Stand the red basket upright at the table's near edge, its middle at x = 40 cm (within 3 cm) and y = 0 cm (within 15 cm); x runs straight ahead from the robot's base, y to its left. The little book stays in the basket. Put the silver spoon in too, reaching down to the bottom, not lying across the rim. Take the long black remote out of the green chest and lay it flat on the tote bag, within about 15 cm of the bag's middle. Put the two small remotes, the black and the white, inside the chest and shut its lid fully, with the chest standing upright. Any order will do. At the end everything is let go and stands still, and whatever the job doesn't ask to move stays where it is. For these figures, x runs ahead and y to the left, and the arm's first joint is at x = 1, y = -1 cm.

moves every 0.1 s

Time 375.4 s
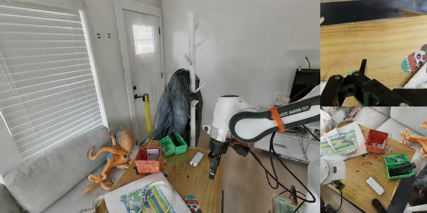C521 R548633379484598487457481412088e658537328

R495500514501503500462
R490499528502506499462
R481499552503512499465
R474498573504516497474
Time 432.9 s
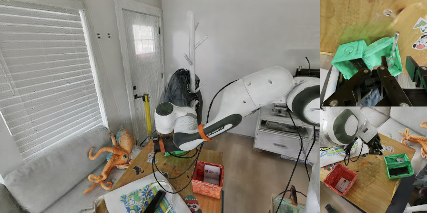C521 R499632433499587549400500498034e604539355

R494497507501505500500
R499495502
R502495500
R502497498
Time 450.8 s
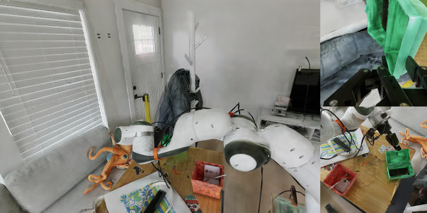C521 R493632457553551568446582481034e565577362

R502498500
R502498500
R502498500500500500466
R502498500500500500466
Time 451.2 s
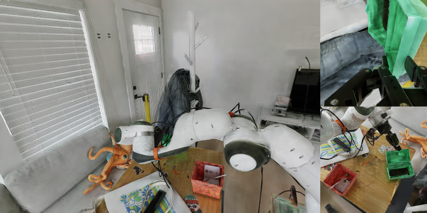C521 R493631457553551568446582481027e565577362

R501499499500500500469
R501500498500500500478
R501500498500500500486
R501500499500500500486
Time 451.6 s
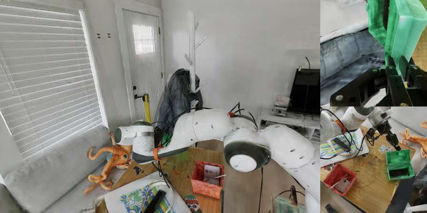C521 R493631457553550568447582482014e565577361

R500500499500500501486
hold
hold
hold
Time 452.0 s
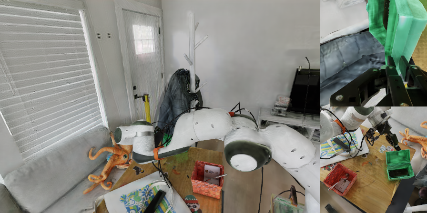C521 R494631457553550568446582481014e565576361

hold
hold
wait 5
R501495501498500508490
R503490501495500515490
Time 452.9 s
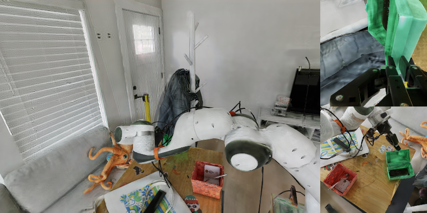C521 R493630457551552568444580481014e566574361

R506486502492500521490
R510483501491501524490
R513483500490501524490
R514485497490500524490
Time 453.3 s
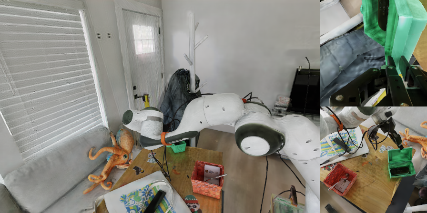C521 R494625460537568564426563476014e575563362

R514488495490500524490
R515490494490500524490
R517491494490500524490
R519492495491499524490
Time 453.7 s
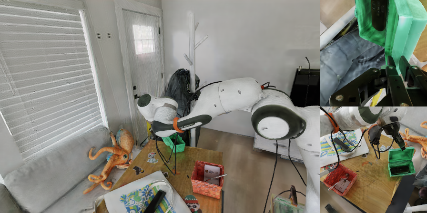C521 R497622461518581557413540471014e587551362

R521493495491499523490
R522494496491499523490
R522495496491499523490
R522496496491499523490
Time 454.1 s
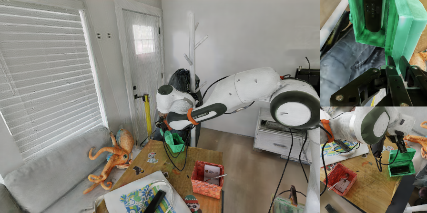C521 R502620462496587549406513470014e600543361

R522498496491498522490
R522498497491497522490
R521500498492496521490
R520500498492496521490
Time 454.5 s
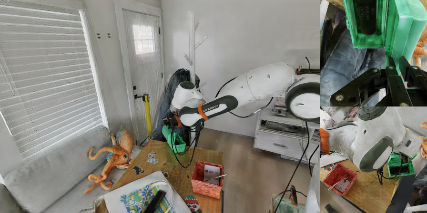C521 R508619464473587541406485471014e610538359

R519502499493496521490
R518503499493496521490
R517504500494496521490
R516505500494496521490
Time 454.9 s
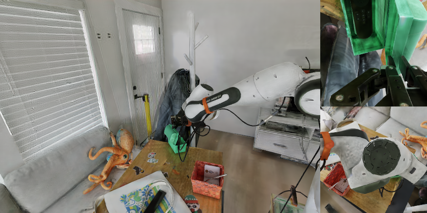C521 R514621465452581533413459474014e615536357

R510503499497496514490
R503500498500495507490
R496496497502495502490
R492496496502495500490
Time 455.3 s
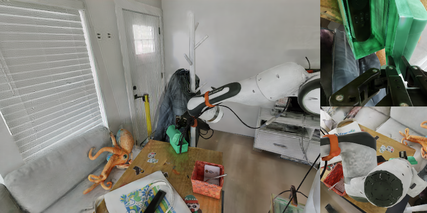C521 R518622465445577531417450475014e617536356

R491496497502496500490
R492496498501496500490
R493496499501496500490
R495496501
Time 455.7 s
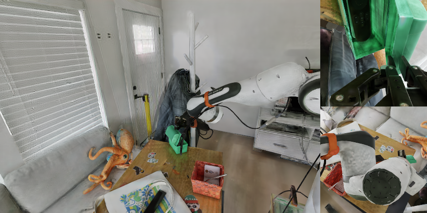C521 R516622464444577531417451472014e617536356

R496496502
R497497502
R498498501
R498500501
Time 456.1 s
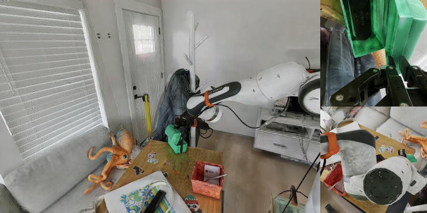C521 R516621464443577531418451471014e617536356

hold
R499502501
R499502501
R499502501
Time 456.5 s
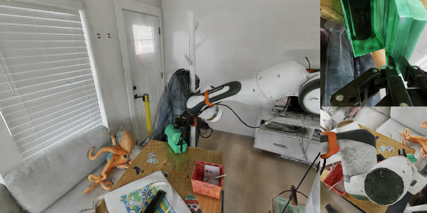C521 R516621464443577530418451471014e617536356

R499502501
R500502501
R500502501
R500502501
R500502501
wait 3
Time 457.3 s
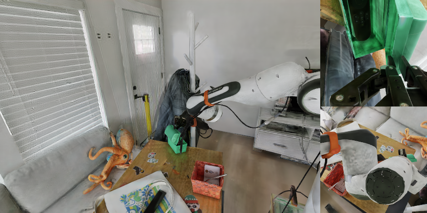C521 R515621464443577530418451471014e617536357

R503503502500501500514
R505506502500501500512
R514511505501501500512
R522515508
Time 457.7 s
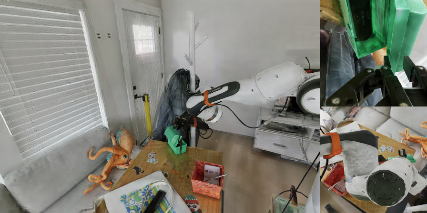C521 R516622465443577529418450472027e616536357

R526504508503500495500
R526491507504501489500
R517482499506500484500
R509476490505501482500
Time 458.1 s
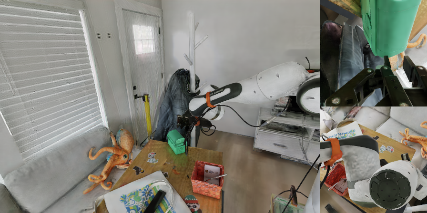C521 R522621469451581533414460469027e617536357

R497473479501501476540
R490472473496502471540
R483472471491503466540
R477473473487503465540
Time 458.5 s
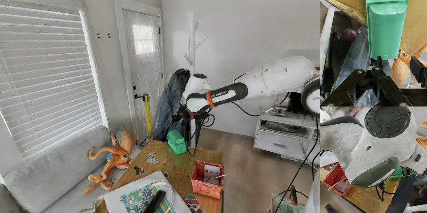C521 R519614459476593527406486468051e616536356

R471477478486504463540
R469484488487504466533
R472492498491504473524
R473492505494504478515
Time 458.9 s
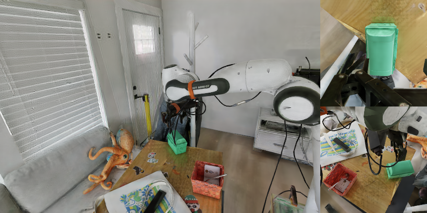C521 R513609449508599511406511467085e602544365

R476488506495504480507
R484490507498504485500
R487492509501504491500
R492494511503503495500
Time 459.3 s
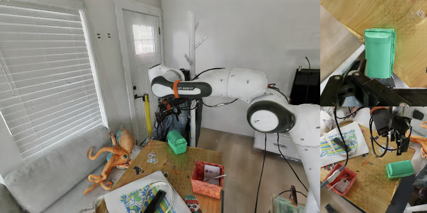C521 R509607448520598505408521466088e589555372

R497495510504503497500
R500495508504503497500
R501496506504503497500
R501497504504503498500
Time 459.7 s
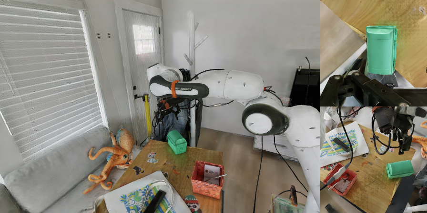C521 R509606450522597506408523468088e587557374

R499500501503502499500
hold
hold
hold
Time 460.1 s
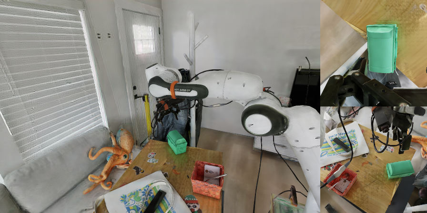C521 R508606450523597508408524470088e586558374

hold
hold
hold
hold
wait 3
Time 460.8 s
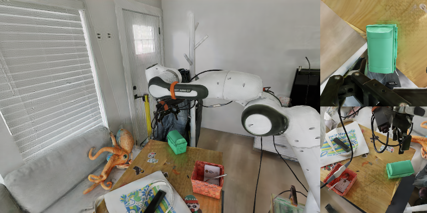C521 R508607450523597508408524470088e586558374

hold
R502498500
R502498500
R502498500
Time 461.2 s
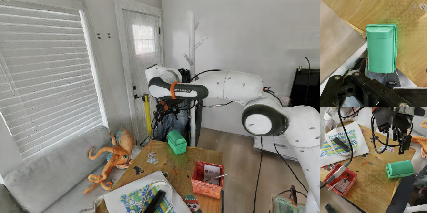C521 R508607450523597508408524470088e586558374

R502498499
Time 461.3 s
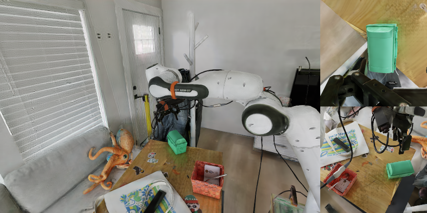C521 R508606450523597508408524470088e586558374

done
